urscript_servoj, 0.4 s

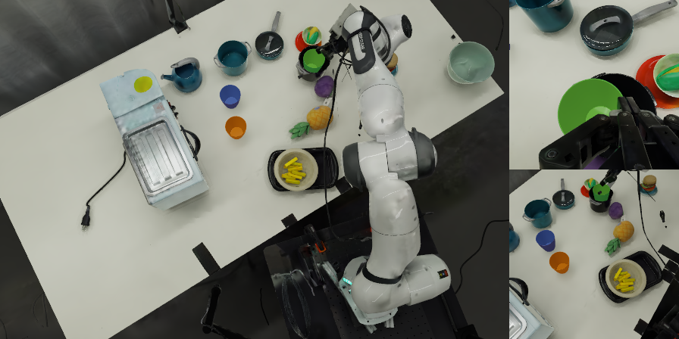R joints 0 54 -24 -72 69 120 93, 802 -103 130, 38 51 -77, 62 -76 -20, 4. Camera 182 340 1389, 21 -7 -98, -30 -96 0
servoj([-0.0068, 0.9351, -0.4152, -1.2550, 1.2017, 2.0861, 1.6241])
rq_move(244)

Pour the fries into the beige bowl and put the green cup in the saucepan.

servoj([-0.0377, 1.0202, -0.3831, -1.1836, 1.2464, 2.1257, 1.5741])
rq_move(255)
